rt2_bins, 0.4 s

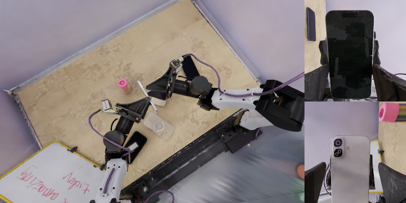R 339 -27 202, 72 70 -2, -2 -1 -100, 90. L 305 14 205, 55 -84 -1, 1 0 100, 71. Camera 185 62 837, 17 -11 -98, -54 -84 0

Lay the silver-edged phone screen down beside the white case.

0 124 133 128 128 129 130 1 128 128 128 128 128 128 92
